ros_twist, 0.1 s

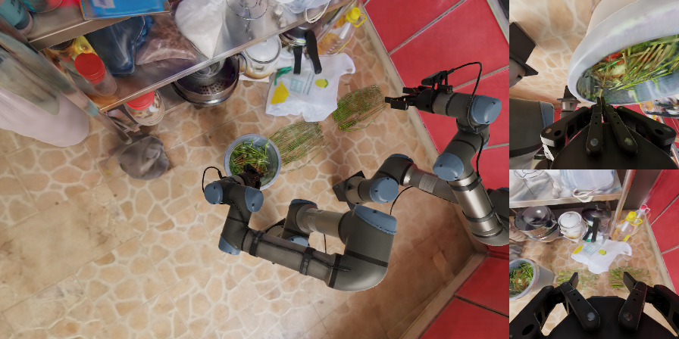R 374 -316 582, 51 0 -86, -2 -100 -1, 88. L 333 215 296, -13 -74 -66, 98 -18 0, 3. Camera 415 509 1404, -4 -25 -97, -47 -85 24

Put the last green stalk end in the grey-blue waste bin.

right_twist: {linear: {x: 0.000, y: 0.000, z: 0.000}, angular: {x: 0.00, y: 0.00, z: 0.00}}
right_gripper: {position: 0.088}
left_twist: {linear: {x: 0.009, y: -0.031, z: -0.059}, angular: {x: 0.00, y: 0.00, z: 0.00}}
left_gripper: {position: 0.002}
